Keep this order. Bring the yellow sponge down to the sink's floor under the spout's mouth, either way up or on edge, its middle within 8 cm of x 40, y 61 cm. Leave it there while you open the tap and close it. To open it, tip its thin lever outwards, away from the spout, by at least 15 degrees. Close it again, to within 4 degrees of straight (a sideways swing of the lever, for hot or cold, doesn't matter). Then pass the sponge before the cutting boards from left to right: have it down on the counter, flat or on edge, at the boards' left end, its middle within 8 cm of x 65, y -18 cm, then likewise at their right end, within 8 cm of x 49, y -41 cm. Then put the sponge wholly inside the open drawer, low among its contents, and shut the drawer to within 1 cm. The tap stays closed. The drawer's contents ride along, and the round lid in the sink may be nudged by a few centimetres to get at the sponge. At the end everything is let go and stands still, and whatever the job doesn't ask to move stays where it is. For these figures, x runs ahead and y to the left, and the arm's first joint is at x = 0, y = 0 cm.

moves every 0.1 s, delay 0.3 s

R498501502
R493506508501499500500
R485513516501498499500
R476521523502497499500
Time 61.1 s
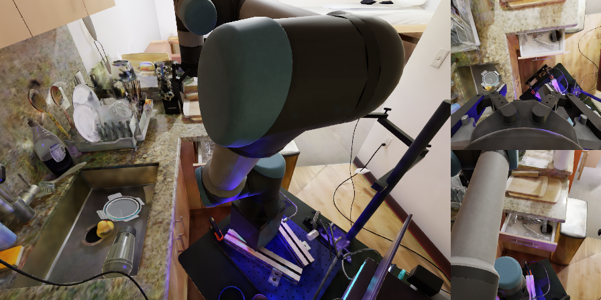C540 R475579427499600505600501498085

R466529528502496499500
R457537531503495499500
R449547530503495498500
R443556527504494498500
R438563521504494499500
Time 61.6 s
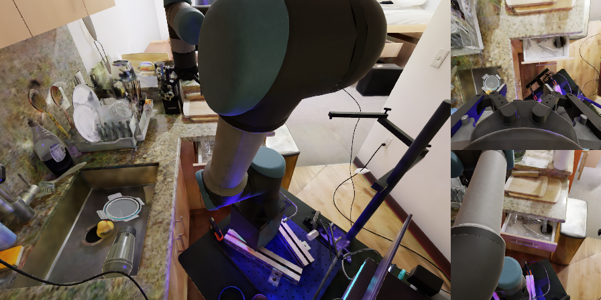C540 R465586437499600508600501502085

R434570513504493500500
R432575503504494500500
R433580493505493500500
R437581484505494500500
R442581476504494500500
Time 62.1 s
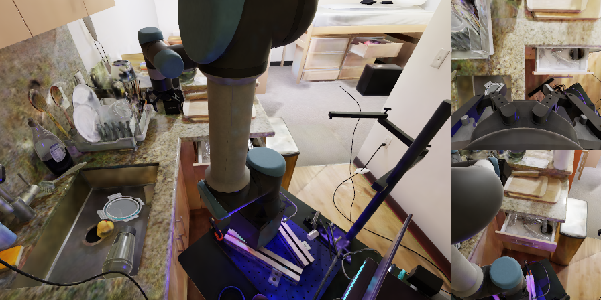C540 R438612448499599515599499511085

R449579470504494500500
R457574466504494501500
R465568464503495501500
R473559465502496501500
R481549469502496500500
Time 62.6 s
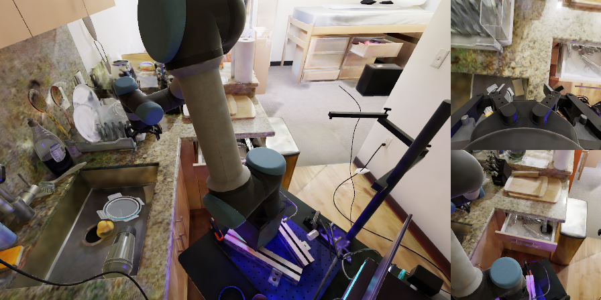C540 R410646440496597523598499521085

R488537476502497500500
R494524483
R499512491
R502505496
R502503498
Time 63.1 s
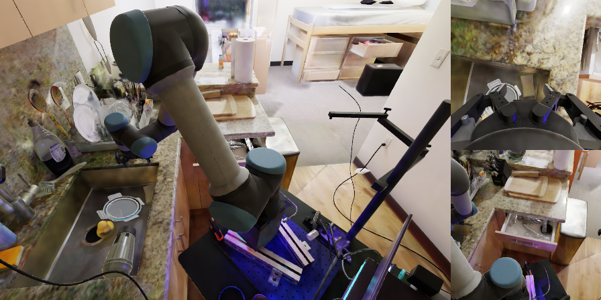C540 R399668428492596527596500527085

R502503498
R502502498
R501501499
hold
hold
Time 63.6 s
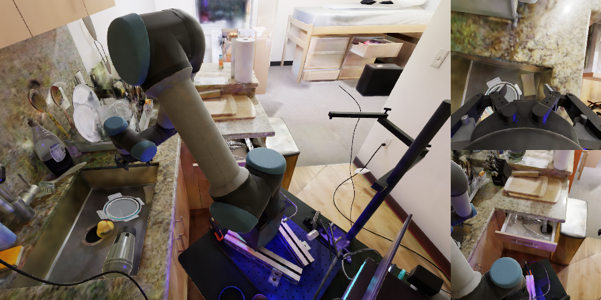C540 R399670427493596527596500527085

hold
R497510501500500501500
R492537505499500502500
R487570507499500504500
R488592507499500505500
R494591503499500505500
R499566501499500504500
